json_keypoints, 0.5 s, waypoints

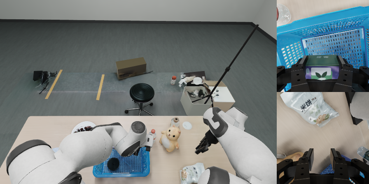R 298 -351 239, -26 40 -88, -80 41 43, 29. L 308 13 154, 9 0 -100, -99 10 -8, 47. Camera -74 1 1110, 68 4 -73, 8 -100 2
{"right": {"points": [329.3, -398.8, 344.8, 317.5, -361.0, 228.9, 277.9, -340.5, 250.1]}, "left": {"points": [297.7, 13.5, 273.5, 274.9, 16.8, 151.1, 341.1, 10.2, 156.8]}}

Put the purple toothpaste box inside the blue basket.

{"right": {"points": [308.5, -480.2, 293.0, 288.1, -418.4, 189.1, 260.2, -393.2, 221.5]}, "left": {"points": [319.5, 28.5, 210.5, 306.7, 28.8, 88.6, 356.6, 30.6, 93.7]}}
